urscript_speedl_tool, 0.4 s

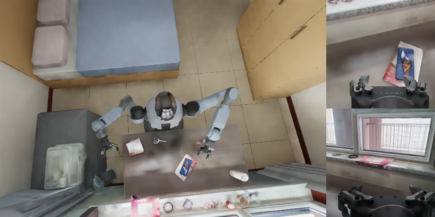R -415 1364 -85, 43 26 -87, -90 -2 -44, 103. L 349 1463 -92, -16 76 -63, -97 -1 24, 76. Camera 1634, 0 97 24, 100 0 0

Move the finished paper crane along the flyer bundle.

speedl(in_tool([0.000, 0.000, 0.000, 0.00, 0.00, 0.00]), a=5) # right
rq_move(0) # right
speedl(in_tool([0.057, 0.161, 0.206, 0.03, -0.70, -0.05]), a=5) # left
rq_move(68) # left
